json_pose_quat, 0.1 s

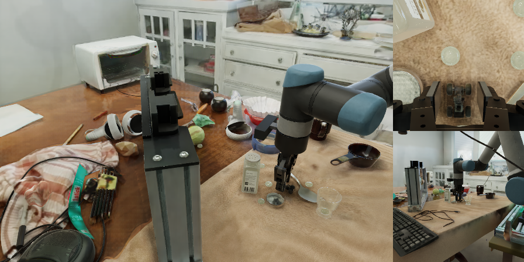R 554 62 26, 0 0 -100, 23 -97 0, 35. Camera 316 595 498, 63 -59 -51, -69 -72 -2
{"arm": {"position": [0.554, 0.062, 0.026], "rotation": [0.001, -0.993, -0.115, 0.000], "gripper": 0.035}}

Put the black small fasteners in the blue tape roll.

{"arm": {"position": [0.553, 0.062, 0.026], "rotation": [0.001, -0.993, -0.115, 0.001], "gripper": 0.032}}
